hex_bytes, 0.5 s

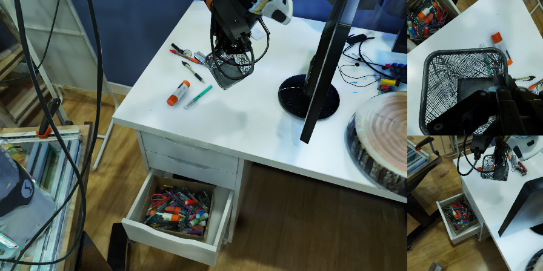R 37 506 682, -39 91 17, -51 -36 78, 6. Camera 748, 0 78 63, 100 0 0

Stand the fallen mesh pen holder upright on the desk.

6DD7B89E8B99A2E648FFC
